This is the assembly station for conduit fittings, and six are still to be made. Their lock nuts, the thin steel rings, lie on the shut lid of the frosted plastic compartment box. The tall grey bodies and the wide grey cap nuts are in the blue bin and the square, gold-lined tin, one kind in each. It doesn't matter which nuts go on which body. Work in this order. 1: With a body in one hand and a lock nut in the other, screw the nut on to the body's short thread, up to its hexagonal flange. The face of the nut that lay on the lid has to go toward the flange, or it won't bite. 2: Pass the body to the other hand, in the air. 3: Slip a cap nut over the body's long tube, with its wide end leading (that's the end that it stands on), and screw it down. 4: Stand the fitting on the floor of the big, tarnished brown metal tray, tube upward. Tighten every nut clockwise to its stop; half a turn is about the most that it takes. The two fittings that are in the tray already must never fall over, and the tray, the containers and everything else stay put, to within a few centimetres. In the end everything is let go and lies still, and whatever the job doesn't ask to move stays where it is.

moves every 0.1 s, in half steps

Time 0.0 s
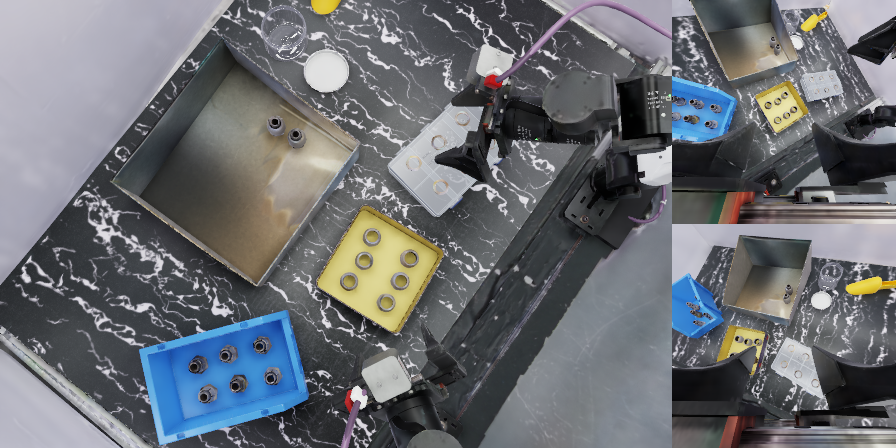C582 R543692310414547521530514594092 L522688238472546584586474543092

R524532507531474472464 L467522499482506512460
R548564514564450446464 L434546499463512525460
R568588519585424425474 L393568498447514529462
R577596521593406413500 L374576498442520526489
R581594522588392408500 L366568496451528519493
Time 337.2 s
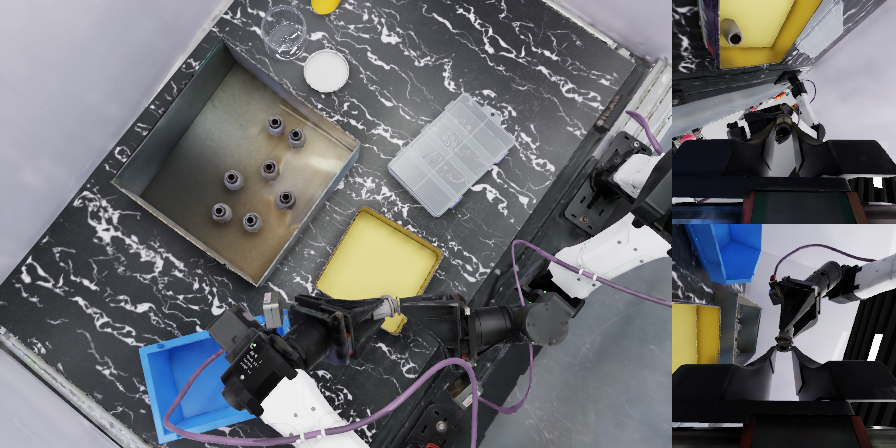C582 R527705246400497491505402481028 L519706247560565547489449585027

R491504488376484485490 L514496499
R493500487373486482490 L515494501501504496490
R493496487372486480490 L515492501503504493490
R495494487374486480490 L515492503503504493490
R495492487372486478490 L515492503503502493490
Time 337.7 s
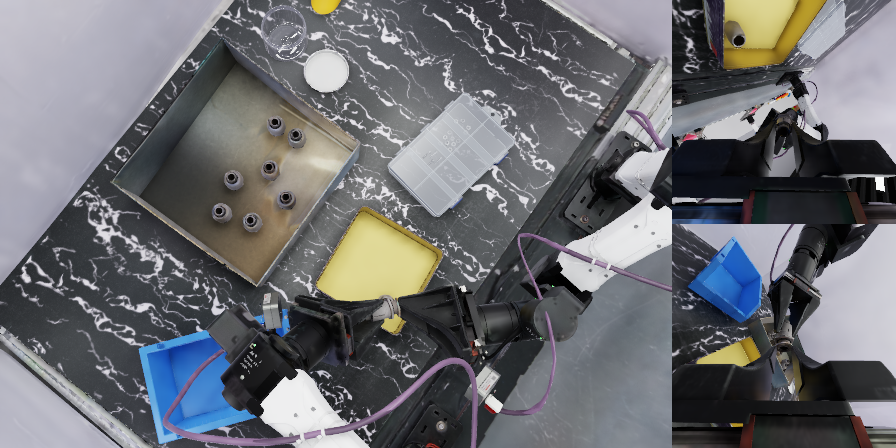C582 R527704245401496489497415553028 L519707247560566546490450586027

R494490485374486478490 L515492503503502493490
R494490485372486478490 L515492503503502493490
R494488485372486480490 L513492503503502493490
R497486486373484482490 L513492503503502495490
R498486490373484482490 L510494506505502497490
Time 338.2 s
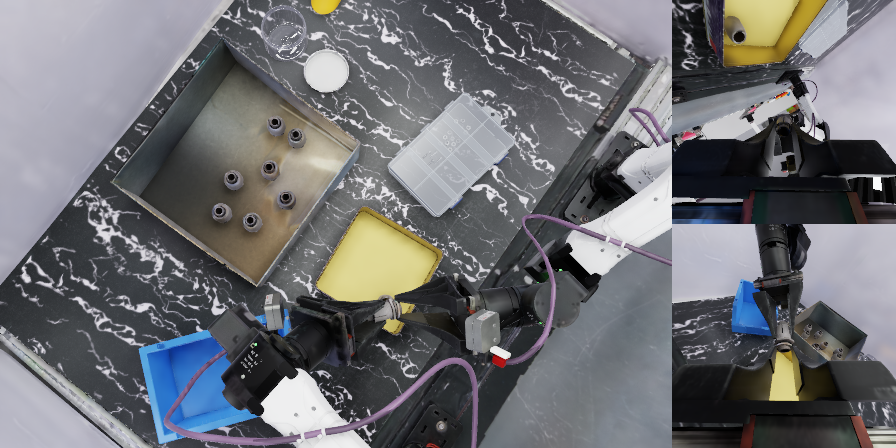C582 R526704246401499489490472595027 L520706247561566545489451587027

R500500500500500500490 L510494506505502497490
R500500500500500500475 L510494506505502497490
R500498500515502503476 L509494504508504498490
R498500500502502500476 L507494505508502498490
L505494505506502499490
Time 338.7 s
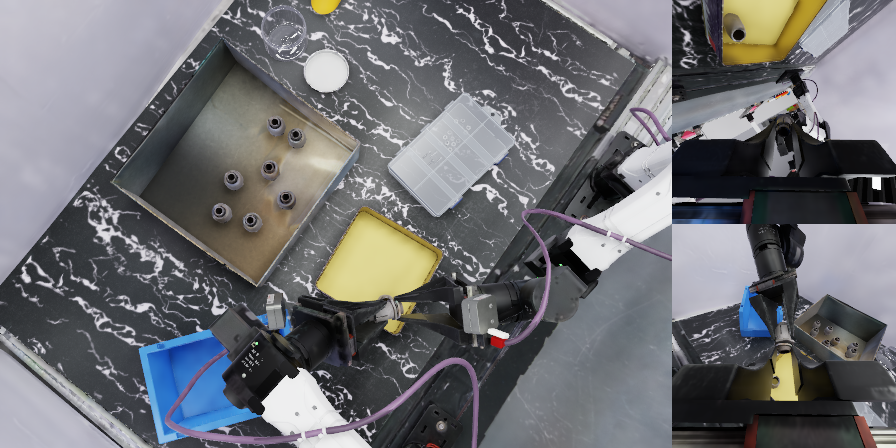C582 R526704246401499489489481597026 L520706247561565544489451587027

L505494505506502499490
R500500498479498497490 L505496505506502499490
R501502494454496494490 L505496505506502499490
R499500496441496491490 L505496505
R502500498436496490490 L505494505
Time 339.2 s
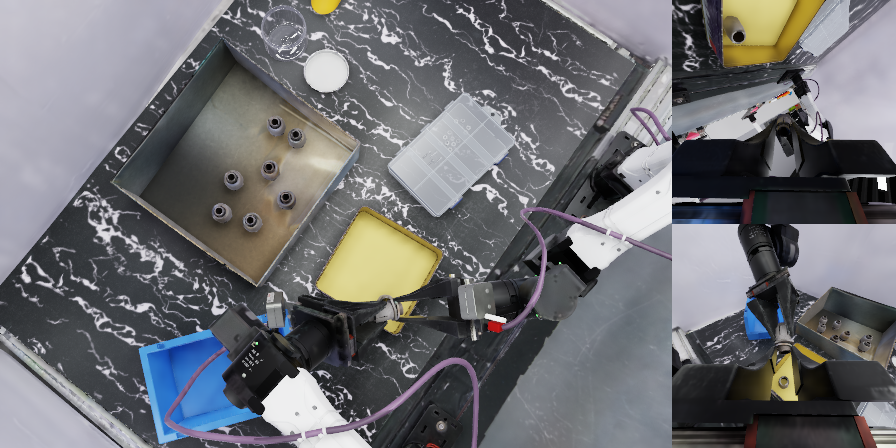C582 R526704246401499490490495599026 L520706246561566544491450586027

R502498500435494492490 L506494507
R500500500500500500490 L506494507503498495490
R500500500500500500490 L506494507503498495490
R502498500508500500490 L504494507503498495490
L504492507503496495490
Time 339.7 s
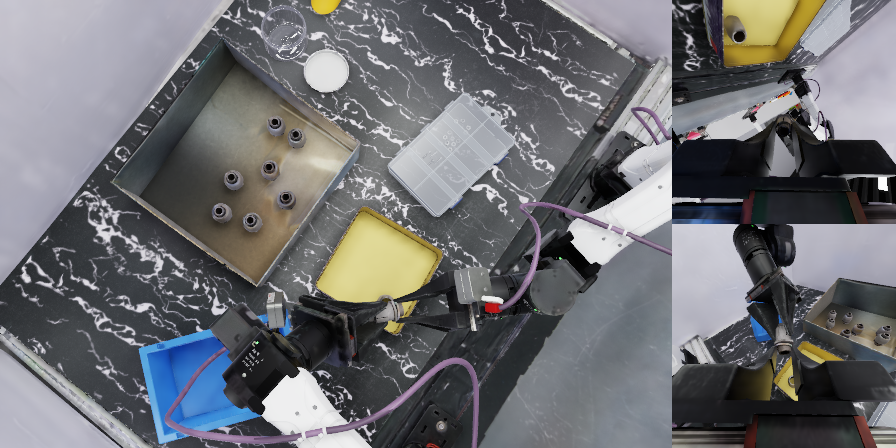C582 R526704246401500488488510599026 L520707246561566544492450586027

L504492507503498495490
R507494503502498516514 L504494507503498495490
R513492505500494529514 L504492507503498495490
R518488506500494529513 L504494507503498495490
R519472504500494527500 L495502505
R514436497494494528500 L480516503500496510490
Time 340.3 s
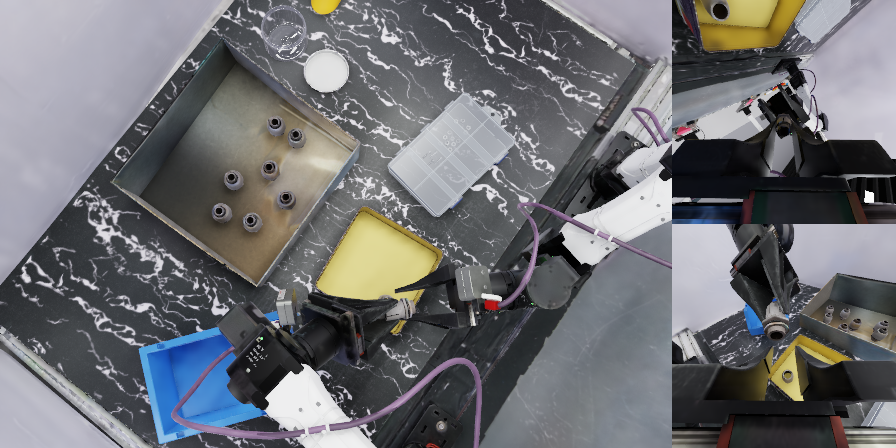C582 R527711248401499489489506599038 L524703247567559545487449585027

R511428493492494527500 L478522501499498515490
R511438493493494522500 L478522501499498515490
R511444493494494520500 L482522500499500515490
R511446493496494519500 L485518497496500511490
R511446493496494519500 L489514496496500509490
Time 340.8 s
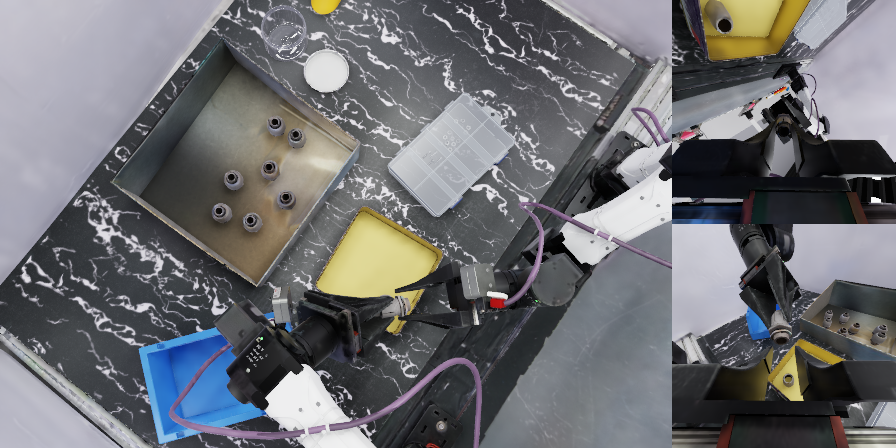C582 R528708248401495489488506599038 L522705248564562546489448585027

R511450493496494517500 L493508495
R509454494493496514500 L497504497
R505468495494498510500
R503486495497498505500
R501500496
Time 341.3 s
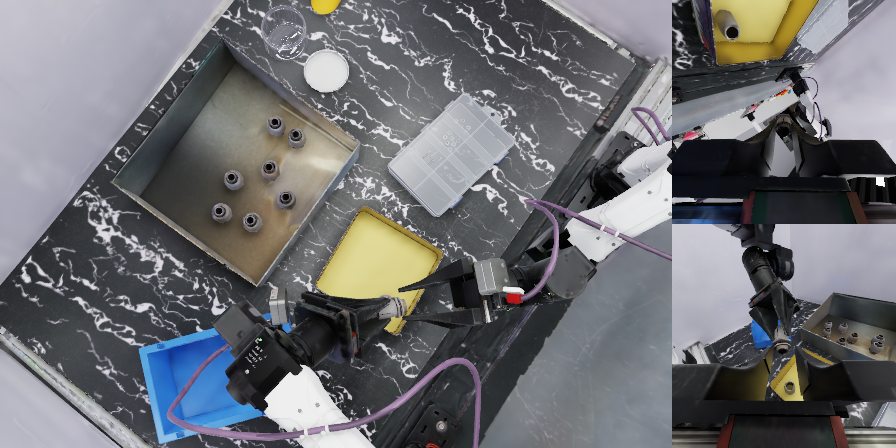C582 R528701248402487488487508599038 L522706248562564545490449586027

R501506496
R499508496
R500510498
R500508498
R500508500
R500508500
R498508500
R498508500
R498508500
R498508500
R498508500
R498506500
R500506500
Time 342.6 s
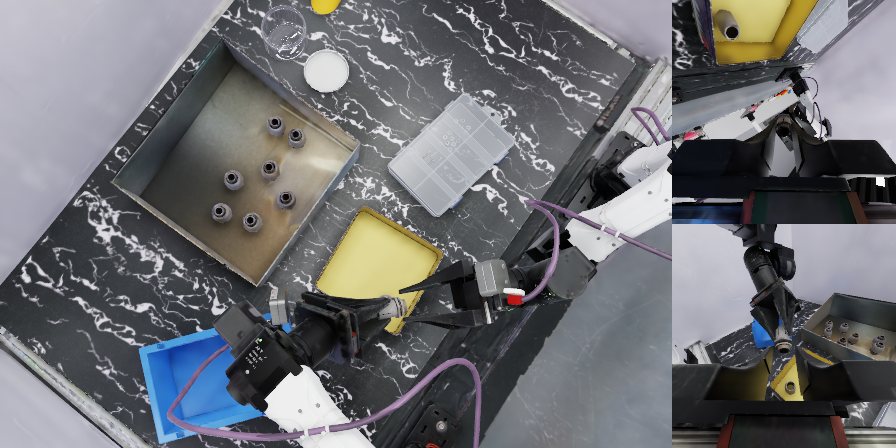C582 R529702248402487487486508599038 L522706248562564545490449586027

R500504500
hold
hold
R500504500500500500462
R500502500500500500462
R500502500500500500475
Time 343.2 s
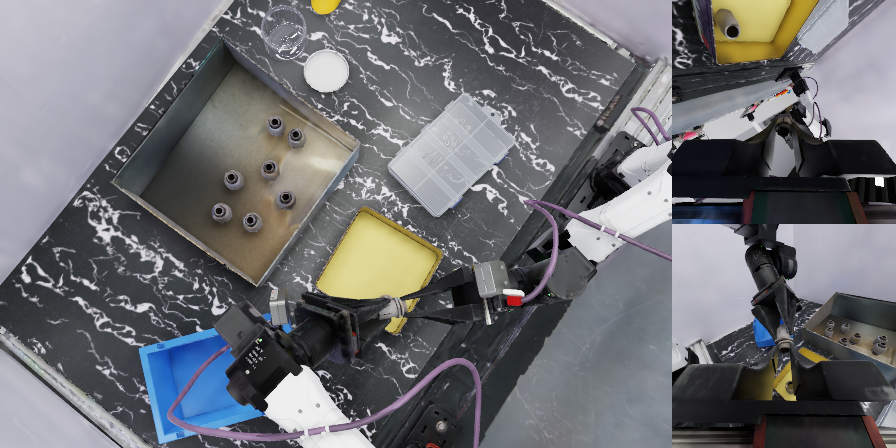C582 R529702247402488486485508599021 L522706247562564545490450586027

R499502504500502500480
R499502504500502500480
R499502504500502500480
R503500505 L503496493500502498518
R506500509500504500490 L503492487499502496518
R527504502509498502490 L489486478500506500517
R546504496515494503490 L471484470502508508500
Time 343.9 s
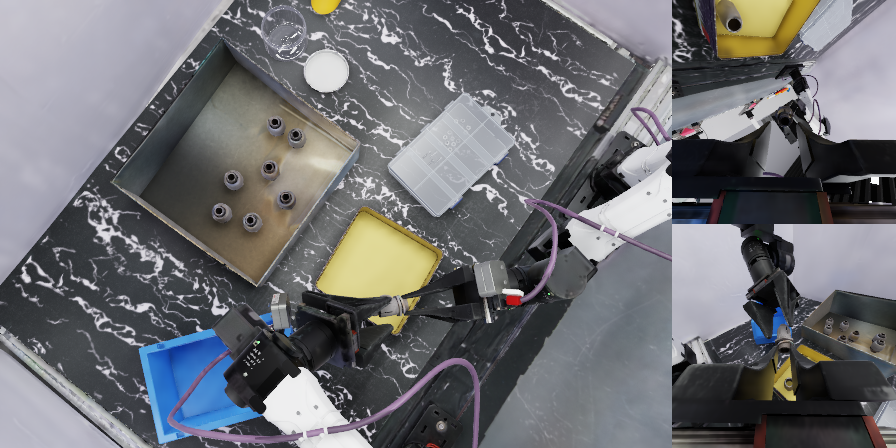C582 R530706248402490485485505599021 L522704246564563544489451586043

R562486500555472518490 L458514477505532538500
R568456509589454537490 L450550487507554566500
R562422529612442560490 L463590500503582585500
R554408537627438578490 L474616510501600596500
R552414537634442592490 L481622525500616598500
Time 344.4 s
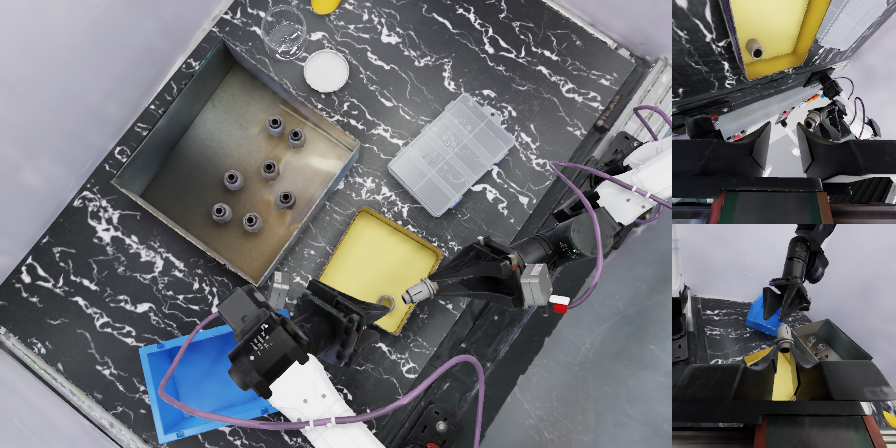C582 R541701255410487458469451582021 L520711244553581527534451580043

R557424534638444600490 L479624535502620600500
R564428530638450608490 L479622544501620594500
R571428533633454613490 L479618550500618590500
R577430534625460615490 L489616550499606578500
R580438535618466612490 L497616548497596566500
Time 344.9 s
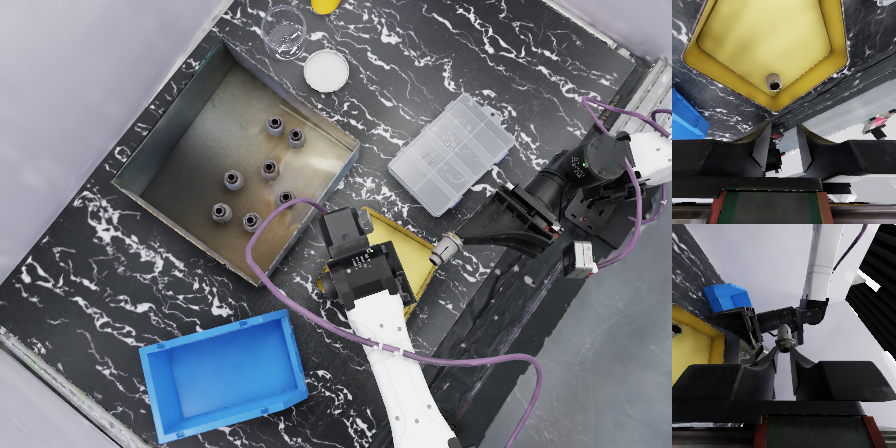C582 R548687270430484430506402517021 L527729249521598499593480531043

R568444546599482592490 L494606536498562546500
R552446558579496576490 L488594529500532527500
R537460535550498550490 L481574515500512516500
R523472509529494530490 L477558507499506513500
R516480488516492517490 L477542509501506512500
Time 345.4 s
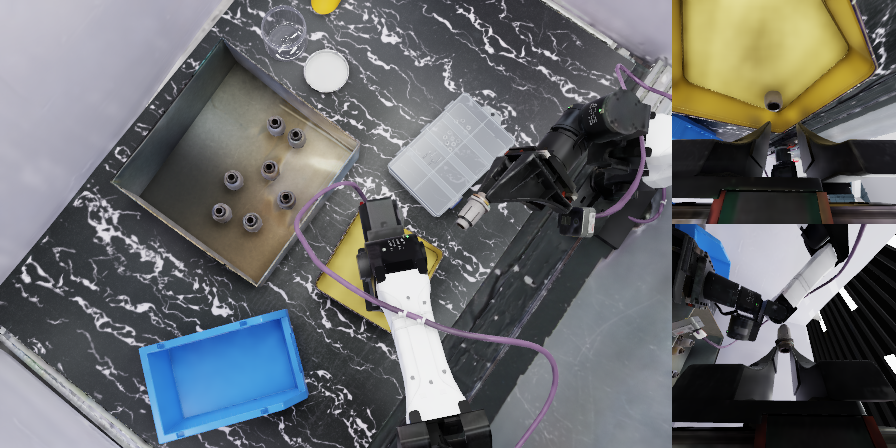C582 R554681280435488425540410480021 L530742249512599493598489513043

R511478487509492510490 L478530511501506512500
R506478492506496509490 L478524513501506512500
R505478495504496507490 L478522513501506512500
R503478497504498507490 L478522511501506512500
R504480499501500506490 L478522511501506512500
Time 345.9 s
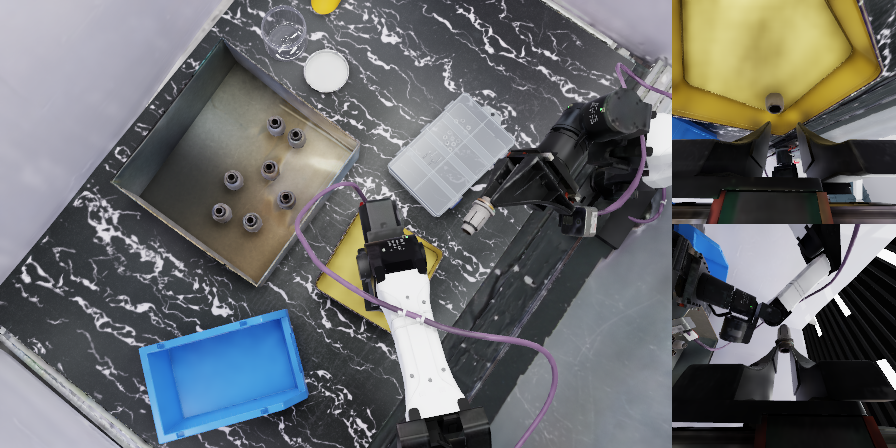C582 R555680279438488423543412479021 L529743250511599493599490512043

R502488500 L482520510500504510500
R500496502 L487514507499504506500
L493506504
R496502501
R496502501
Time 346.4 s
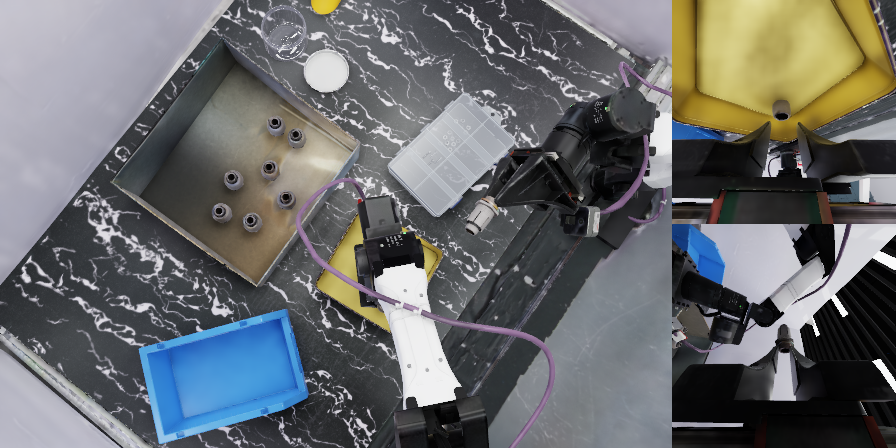C582 R556678279438488422545413478021 L527746251507600493599494510043

R496502501 L502496500
L502496500
L502496500
L502496500
L502496500
R498498502 L502496500
L502496500
hold
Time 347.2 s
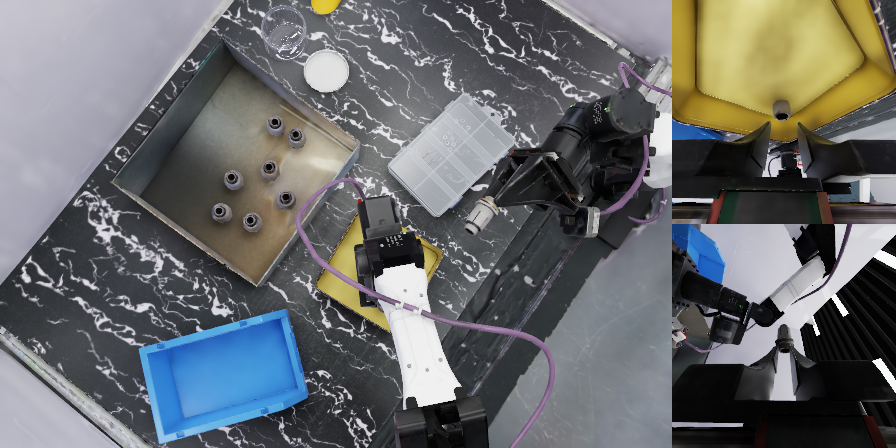C582 R555678279438487423544413478021 L527746251507600493599494510043

hold
hold
hold
hold
hold
hold
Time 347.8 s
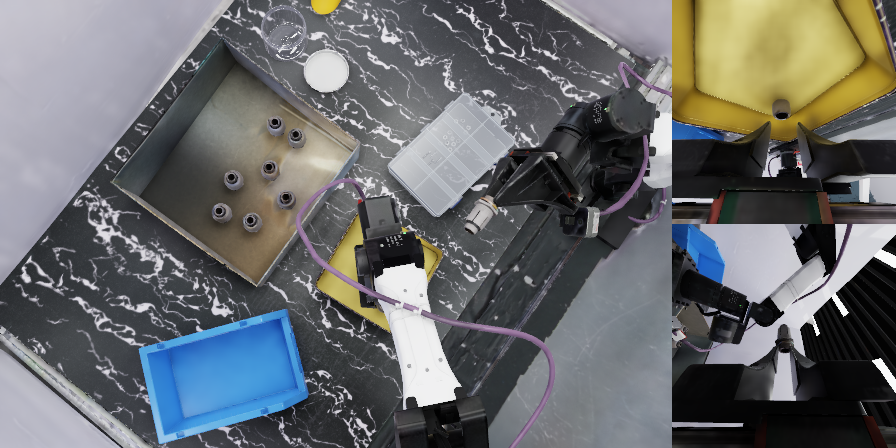C582 R555678279437487423544413478021 L527745250507599492599494510043

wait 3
L496502501501502504500
L494508499502506508500
L494514501502506508500
L495520503504506507500
L495530503503504505500
L494540501503504505500
L496544499501504506500
L495546497499504504500
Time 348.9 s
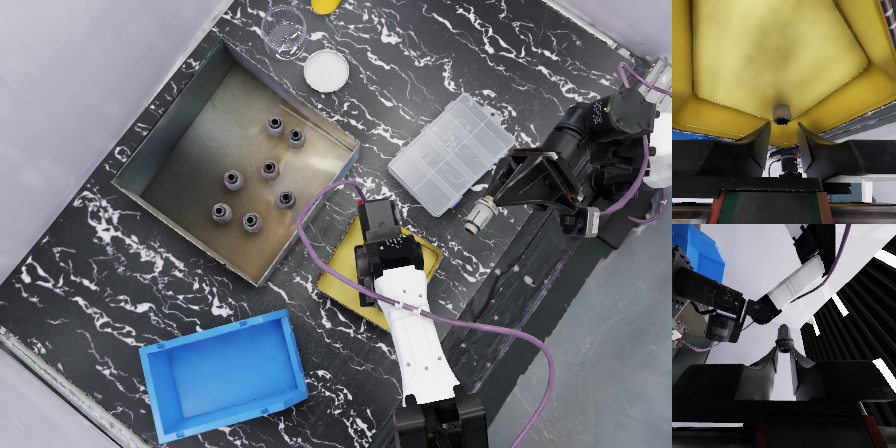C582 R555678279437487423544413478021 L527748251506600494599494510043

L497544495497504505500
L496542491495504503500
L497536488495504503500
L496530491495504503500
L498524492495504505500
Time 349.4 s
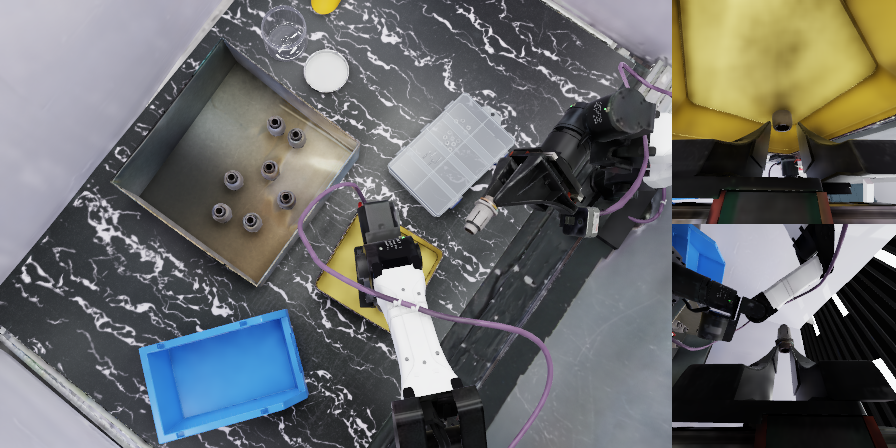C582 R555678279437487423544413478021 L527751251506600494599494509043

L498522492495504505500
L498522492495504505500
L496522493495502503500
L498520492
L499514494
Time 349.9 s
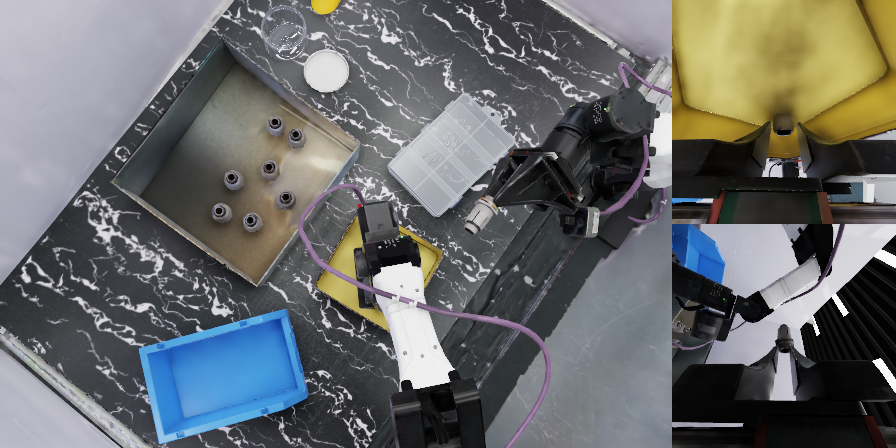C582 R555678279437487423544413478021 L527754250506600492599495509043

L500506498
hold
hold
hold
hold
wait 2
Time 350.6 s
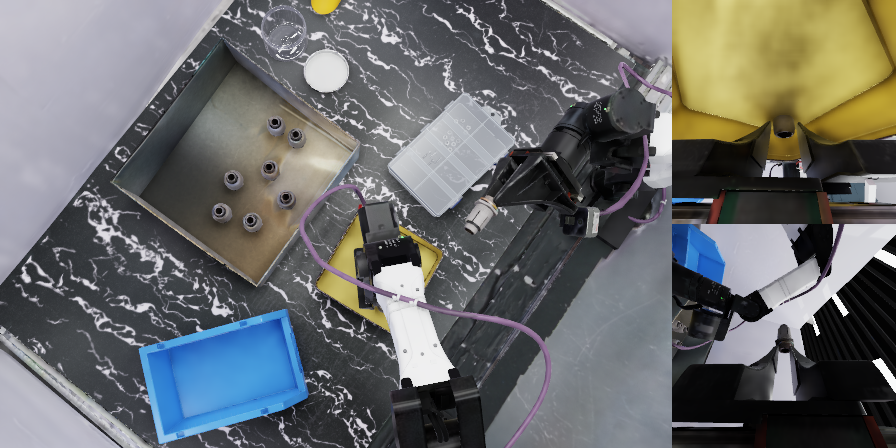C582 R555678279437487423544413478021 L527754250505600492600496509043

L500498500500500500460
L500498500500500500460
L500498500500500500469
L500498500500500500469
L500498500500500500469
L502482489496500499490
L503466479492500500490
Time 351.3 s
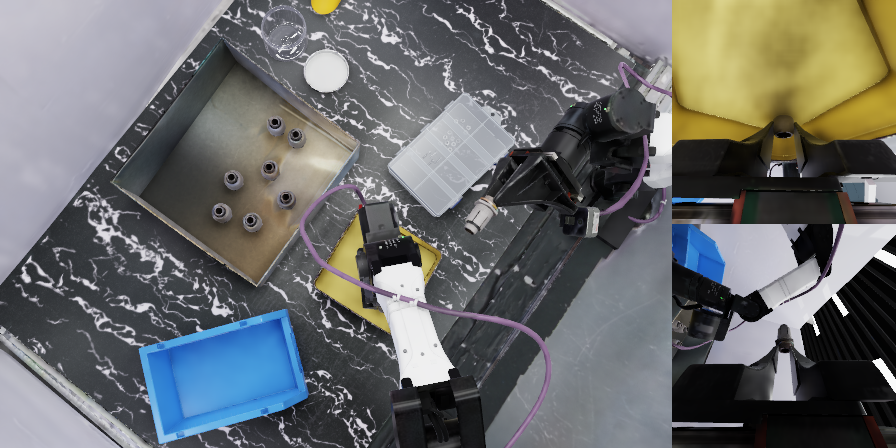C582 R555678279437487423544413478021 L527754249505599491600495509032

L507438486495504495490
L508414498501506494490
L512384534535518482490
L519366557565528469490
L524348562590540461490
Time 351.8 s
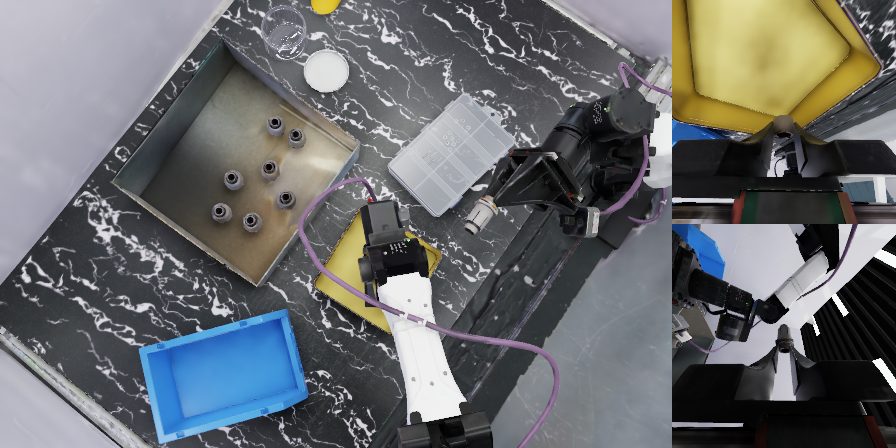C582 R555678279437487423544413478021 L529740251511599501599489498032

L523338566604546460490
L521338563612556470490
L524342558618562479490
L530344551622572495490
L532336550627578506490
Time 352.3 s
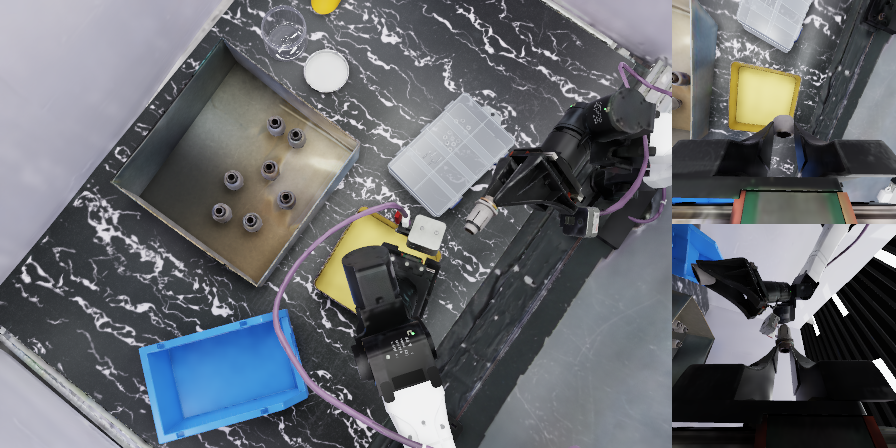C582 R555678279437487423544413478021 L531713258532579553591490460032

L537328547632584523490
L540322542636586537490
L546326529634582547490
L545328518634578556490
R496500501 L541348509619564553490
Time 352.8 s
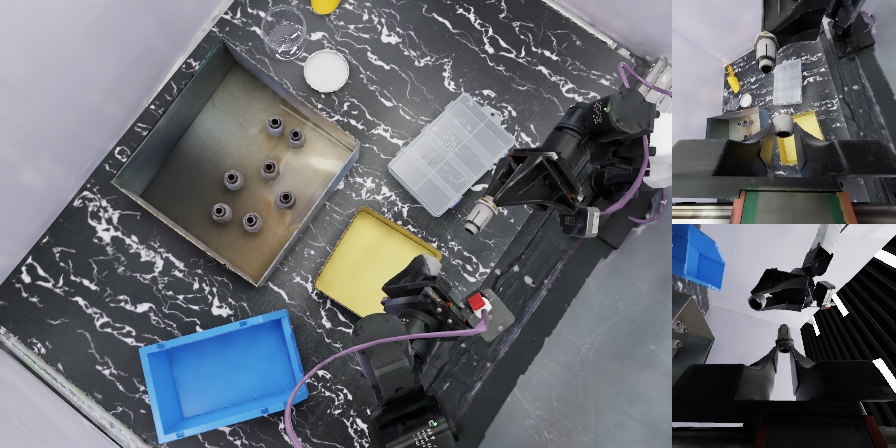C582 R555678279437487423544413478021 L538686262550539577561547437032

R491502504500504500490 L536366504604554550490
R482498494 L526414506567534532490
R476494483 L518454508534518515490
R476492477500502500490 L510478508515508505490
R479494478500502500490 L507488505508506500490
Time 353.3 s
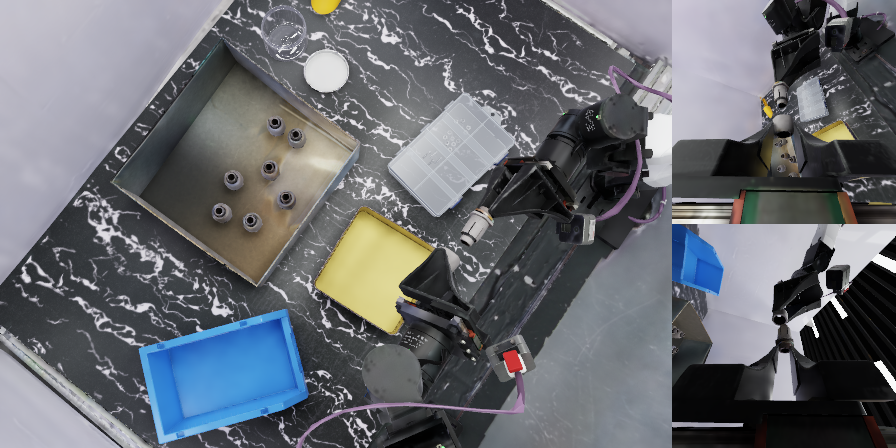C582 R553678275440488421544413479021 L541676263557524579543573447032

R486498491 L505488505508504498490
R490498500 L505488503508504498490
R494498508500506500490 L505490503508504498490
R494498508500506500490 L507488503508504498490
R494498508 L506488501506504499490
